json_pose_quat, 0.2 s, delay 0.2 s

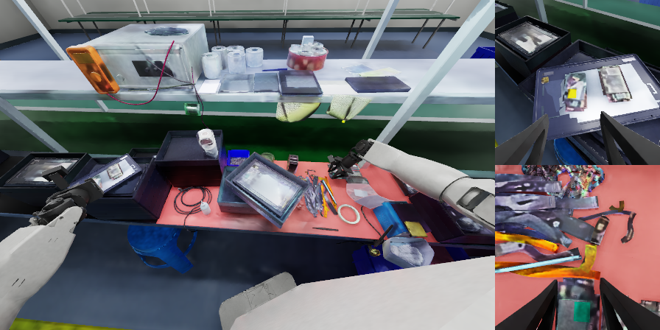R 482 -574 66, 9 42 -90, 93 -35 -7, 45. L 650 488 306, 82 31 -49, 32 -95 -6, 57. Base. Head -18 50. Camera 170 39 788, 59 -21 -78, -36 -93 -1
{"right": {"position": [0.482, -0.574, 0.066], "rotation": [0.150, -0.806, -0.549, -0.160], "gripper": 0.045}, "left": {"position": [0.650, 0.488, 0.306], "rotation": [0.108, -0.854, -0.123, -0.494], "gripper": 0.057}, "base": [0.000, 0.000, 0.000], "head": [-0.314, 0.865]}

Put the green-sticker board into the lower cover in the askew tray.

{"right": {"position": [0.483, -0.529, 0.136], "rotation": [0.146, -0.812, -0.540, -0.166], "gripper": 0.032}, "left": {"gripper": 0.058}}
